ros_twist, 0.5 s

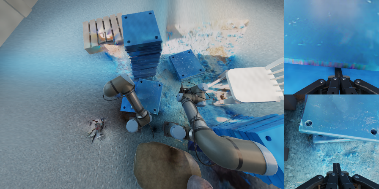R 377 -251 386, -2 37 -93, 100 4 0, 1. L 484 316 114, -1 -38 -92, -100 3 0, 0. Camera 75 74 1317, 29 9 -95, 12 -99 -6

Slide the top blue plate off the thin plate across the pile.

right_twist: {linear: {x: 0.000, y: 0.000, z: 0.000}, angular: {x: 0.00, y: 0.00, z: 0.00}}
right_gripper: {position: 0.000}
left_twist: {linear: {x: 0.002, y: -0.018, z: 0.000}, angular: {x: 0.00, y: -0.01, z: -0.01}}
left_gripper: {position: 0.000}
